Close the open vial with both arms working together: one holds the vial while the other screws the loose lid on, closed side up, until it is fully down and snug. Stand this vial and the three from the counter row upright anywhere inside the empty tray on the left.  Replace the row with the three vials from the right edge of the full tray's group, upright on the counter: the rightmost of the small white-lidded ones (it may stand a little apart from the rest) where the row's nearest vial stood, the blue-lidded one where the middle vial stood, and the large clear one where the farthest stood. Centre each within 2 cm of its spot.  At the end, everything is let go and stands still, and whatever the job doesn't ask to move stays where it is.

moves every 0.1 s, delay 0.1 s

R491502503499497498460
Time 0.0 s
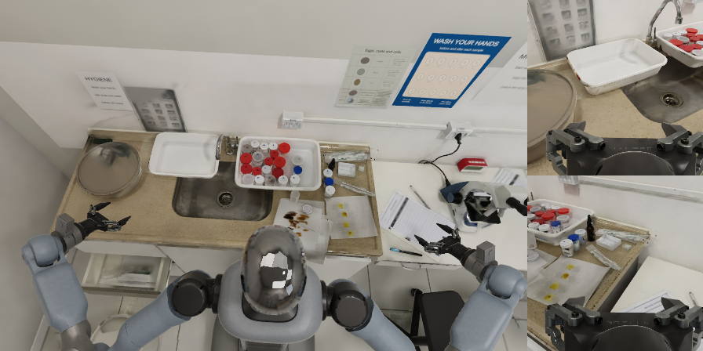C561 R652776344466559573591500542103e619749219 L364777367542560568584504445104e378749238

R483503507498495497460
R462506515496488494465e510477502
R447510520493484491484e516470507
R435513522492480489495
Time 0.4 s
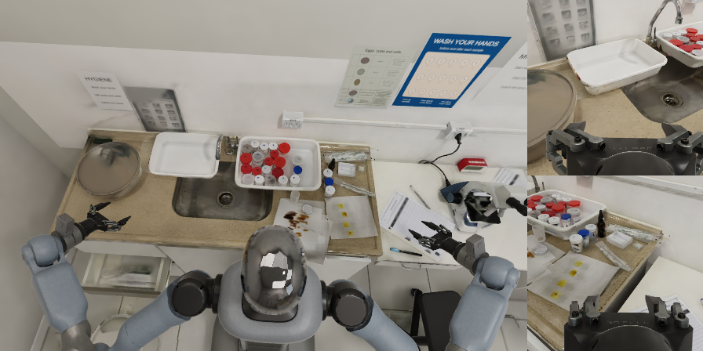C561 R639779349461566565584496554059e623744222 L364777367542560568584504445104e378749238

R433512523492479488500
R431512524492479488500
R431512524492479489500e528470542
R432513523492479489500e528469552
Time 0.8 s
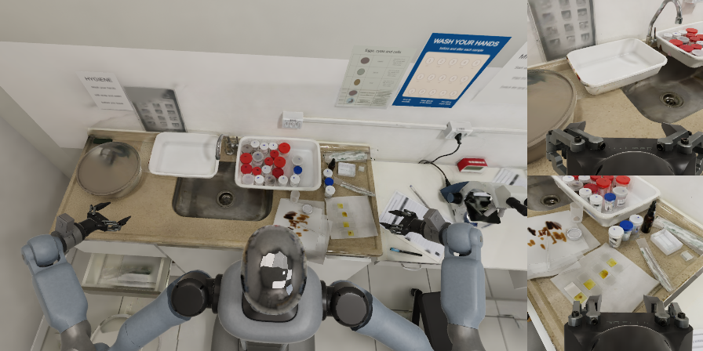C561 R612784359458579544564491577058e632734236 L364777367542560568584504445104e378749238

R433513522492479488500
R433512523492480488500
R433512522492480489500
R434513522492479489500
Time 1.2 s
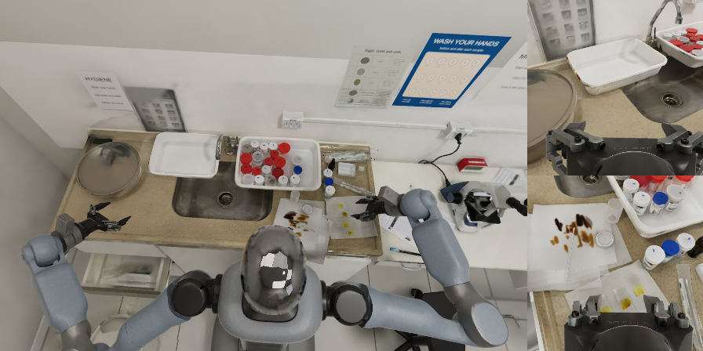C561 R584789369462590523537492592058e640722265 L364777367542560568584504445104e378749238

R436515522492480488500
R443520521493483489500
R448524520493484491500
R467524513495491495500
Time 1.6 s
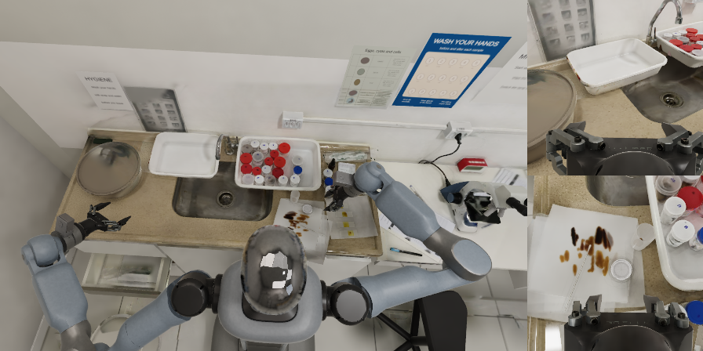C561 R559797378473596504510499599058e638714298 L364777367542560568584504445104e378749238

R484520506498497497500
R497512502e495493509
R498504500e497491504
R501499502
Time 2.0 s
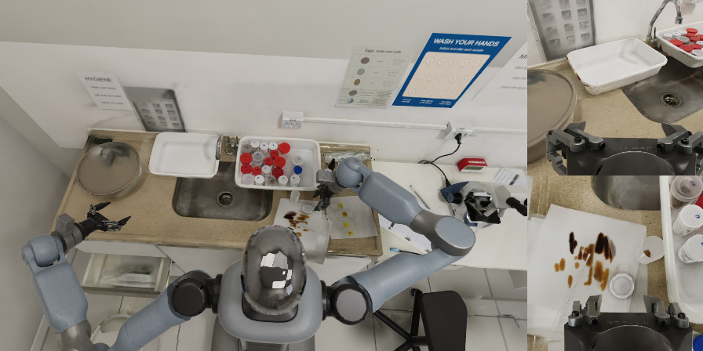C561 R555802379476597501508501600058e633712309 L364777367542560568584504445104e378749238

hold
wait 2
R498507500
R496514500
R492527498 Le498486496
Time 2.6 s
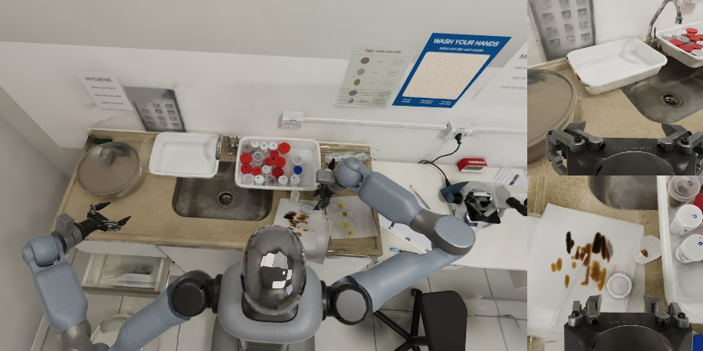C561 R554804380476597502508500600058e632712311 L364777367542560568584504445104e378748237

R489535498 Le497483495
R491530497e493500513
R495520498e494494510
R499509501
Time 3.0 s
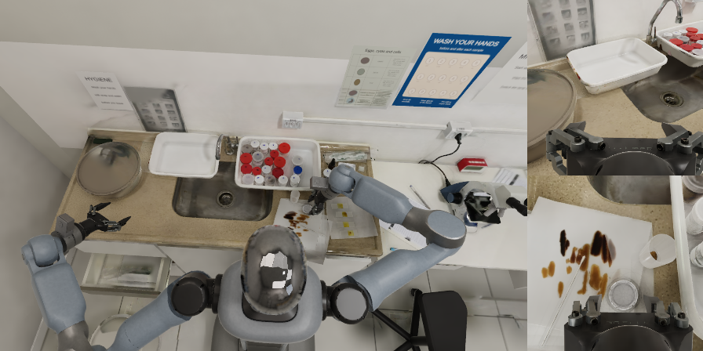C561 R550815379475597501507500600058e631713314 L364777367542560568583504445104e378744236

R499506500 Le498483496
R499503500500500501465 Le497481496
R500502499499500501465e497490502
R501501500500500500476e496487503 L509498502501502499460
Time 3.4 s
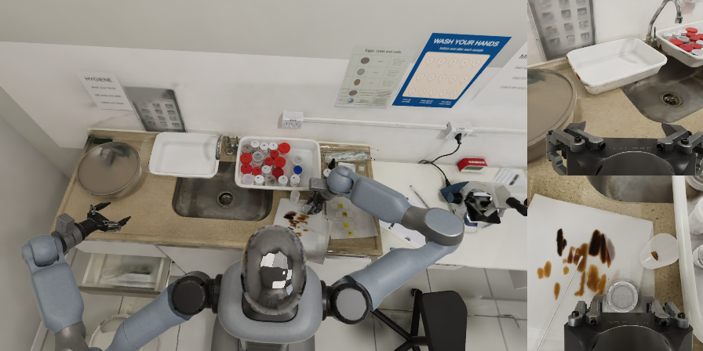C561 R550817379474597501508501600043e630712316 L364777367542560568583504445104e377741236

R502500501500500499482 L517497503501504498460
R500492499500500500482 L537495506501510497466e495488504
R500484499500500500482 L551493508502513496485e493486507
R496466500497503504490e499479494 L562494508502516495495
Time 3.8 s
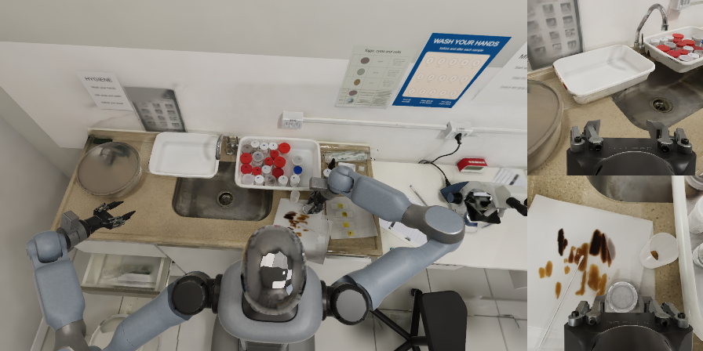C561 R550814379475597501508501600043e629708315 L377774369551557564577503436061e376740238

R492453500493506509490e499476492 L566494508502517494500
R492457505488511515490 L569492510502517494500
R489468504483516520490 L568492510502517494500
R489478506481518521490 L568492509502517494500
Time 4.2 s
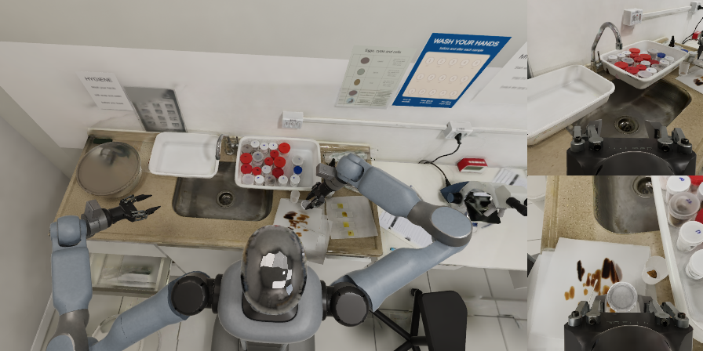C561 R544798378454588489519523595043e630705313 L404771374570551551559500419061e371738246

R488482505481517522490e500505502 L567492509502517494500
R489485504481517522490e500505502 L568492509502517494500e485482536
R490488504481517520490 L567493509502517494500e486480541
R488488503481517521490 L567495507501517493500
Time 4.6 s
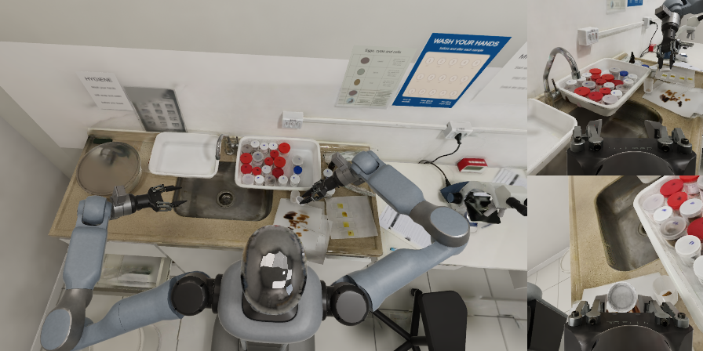C561 R537789378424563482527556578043e631709313 L432766378584543533536500407061e366733262

R488487502480517522490 L566494508501516493500
R488487502480516522490e502510498 L566494508501515494500
R487487502481516521490e502507498 L566494508500515493500
R488489501481516520490 L566498507500514494500
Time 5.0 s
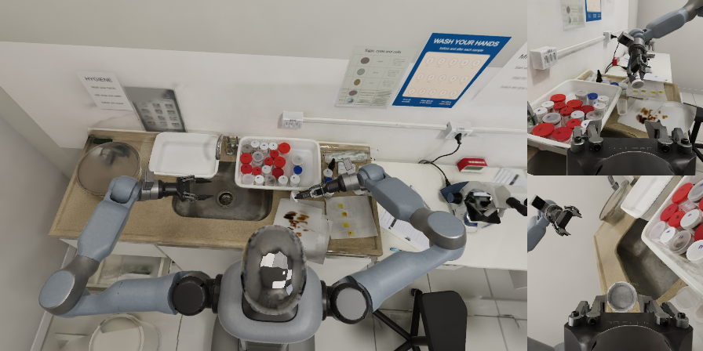C561 R530782379405529490519583552043e633716311 L461762381593535512513502401061e364725284

R487489499480516521490 L565502507500512495500
R485489498480515522490 L566504504499510495500
R484488498480515522490 L566507503499508495500
R484487498480515522490e502508497 L561510501498506496500
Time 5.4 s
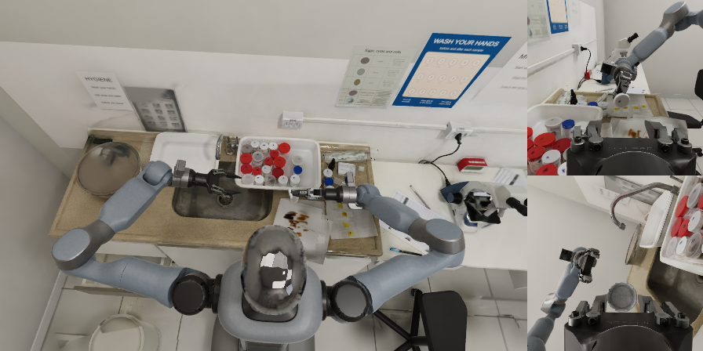C561 R524775380401495510498597523043e634722308 L488762383595531498496504400061e368717308

R484487497481515522490e500506500 L557512500498504497500
R486492495485511516490 L541510500498501497500
R488495494488507512490 L527507498498499497500
R494497498494504506490 L514504499497499497500
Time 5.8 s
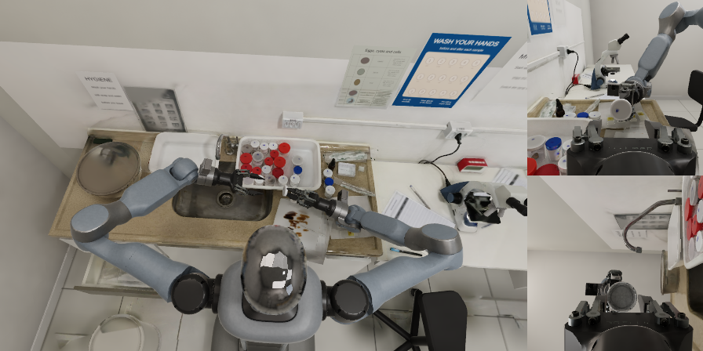C561 R519770381408475531475597504043e635725307 L505765383595530494492505400061e374715322

R497500498 L507502498497500497500
L503501501498498498500
L502501501498498498500
L503501500498499498500
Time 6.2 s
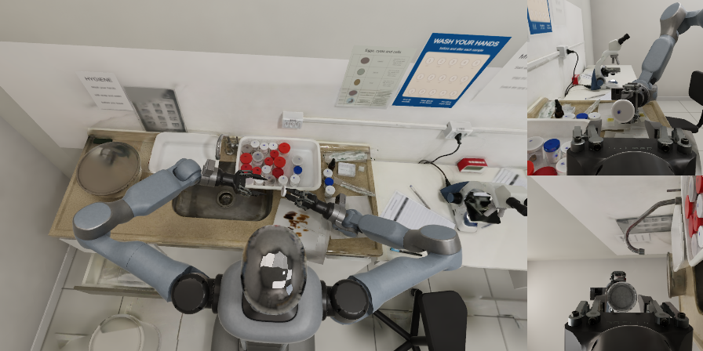C561 R519770380409474532473596503043e635726307 L506766383595530493492504400061e375715323

L503501500498499497500
L502501501
hold
hold
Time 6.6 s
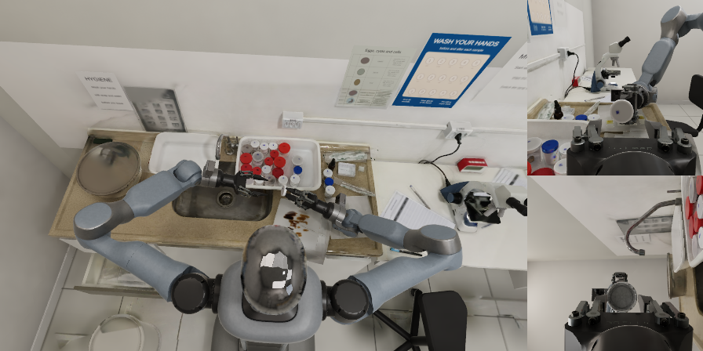C561 R519770380409474532473596503043e635726307 L506766382596528494492503400061e375716324

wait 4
L507502499
L514504499
L528508495
L539511493
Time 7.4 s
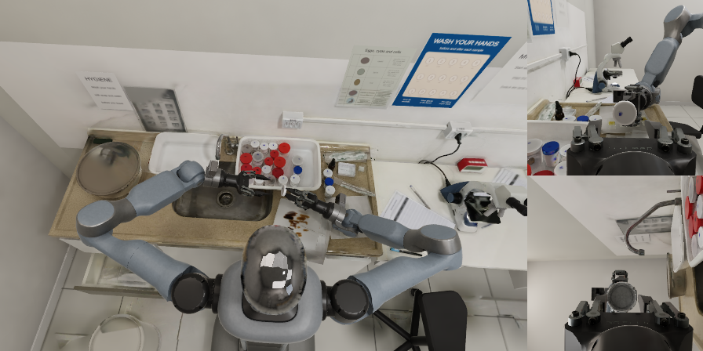C561 R519770380409474532474596503043e635725308 L512768384596528495494503400061e377716327

Re498494505 L534510491
Re497493506 L523506493
L512503497
L507501497
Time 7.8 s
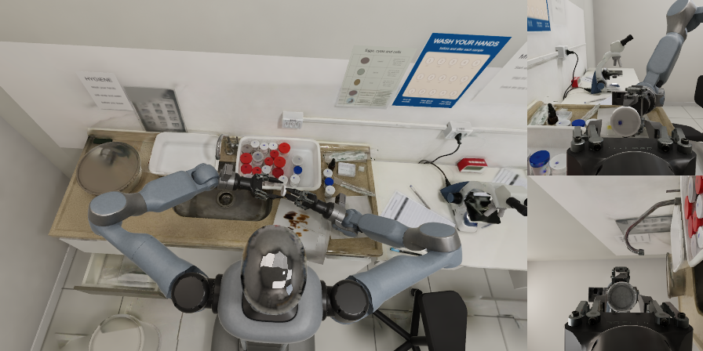C561 R519770380409474532474596502043e634724309 L523771381596528494493503400061e382716334

L503501499499501500463
L502500499500501500463
L500501500500500501474
L500501500500500501482
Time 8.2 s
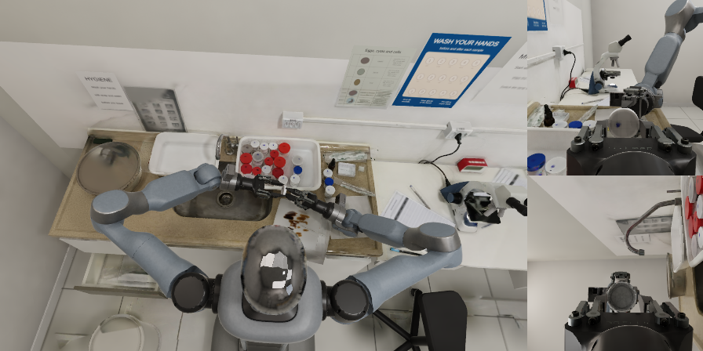C561 R519770380409474532474596503043e634724309 L524771381596528493492502400043e383717335

R500500500500500500516 L500501500500500500482
R501500500500500500516 L500501500500500500482
R501500499500500500512
hold
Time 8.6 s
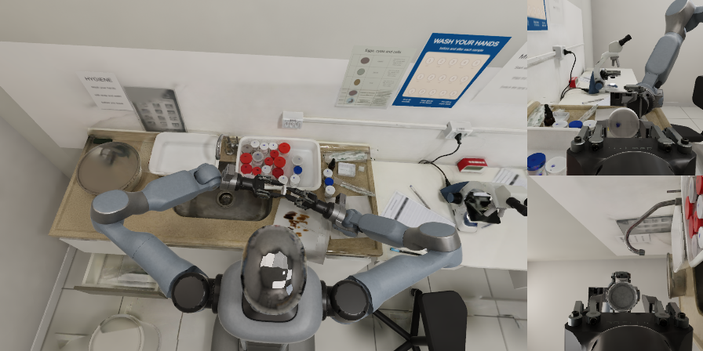C561 R519770380409474532474596503057e634724309 L524771381596528493492502400043e383717335

R509502497e501496498
R517505494e503496493
R524513494506503488500 L491499500499498502490
R528519495512507477500 L483499501497496504490
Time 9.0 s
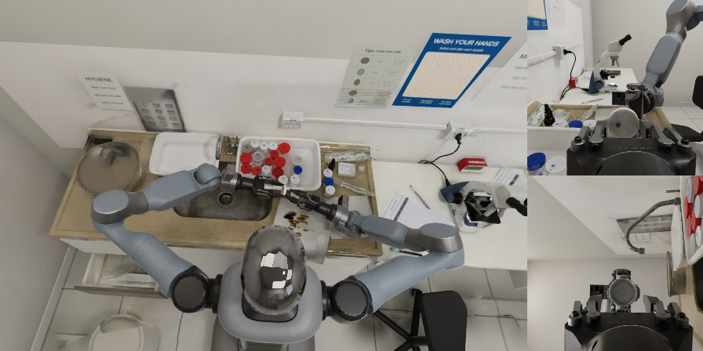C561 R524774377407480532481598506057e636722303 L523771381595529494493501400043e381716333

R523514499515509474500 L486505500491487511490
R513512500516508473500 L493514496485479518490
R508509501516508472500 L501514487484479519490
R506509501516509472500 L505516487484479519490
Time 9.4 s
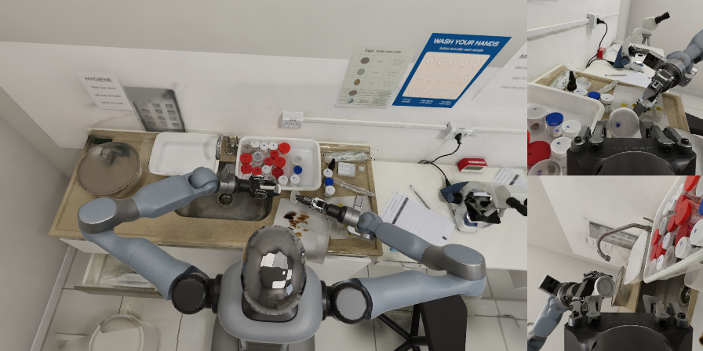C561 R533782379410511543525593528057e641718284 L517777383585551513524484404043e379711329

R505508499517508473500 L507516488484480520490
R504508499516507473500 L507515488485480520490
R504509500516508472500 L506515491485479520490
R503508500517508472500 L505516492484479520490e551457536
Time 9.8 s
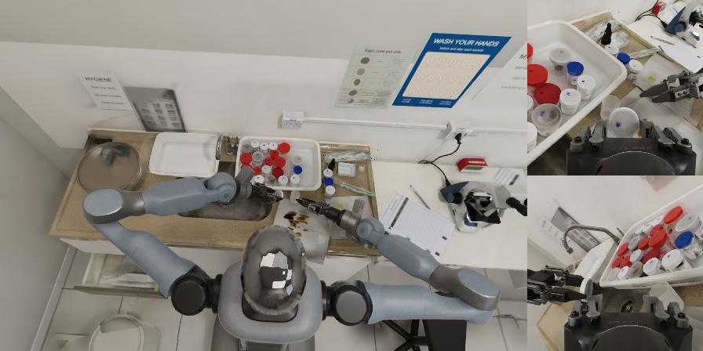C561 R538789380428536559565563542057e642720271 L517785379559578521560475424043e388702337

R502510499516508473500 L504512496489484516490e547460527
R502515499515507473500 L501508503493488512490
R500527499514506474500 L500505502496494506490
R499535501513506476500 L500500504
